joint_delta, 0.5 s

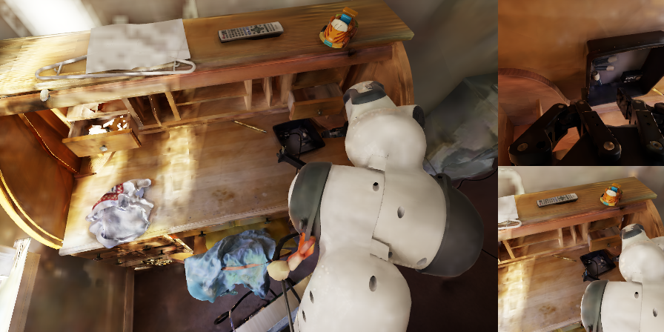R joints -42 38 -17 -96 65 134 -84, 561 484 296, -5 59 -81, -96 20 21, 40. Camera 3 179 1026, 26 42 -87, 85 -53 0

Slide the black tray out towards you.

R487507512514509498486501
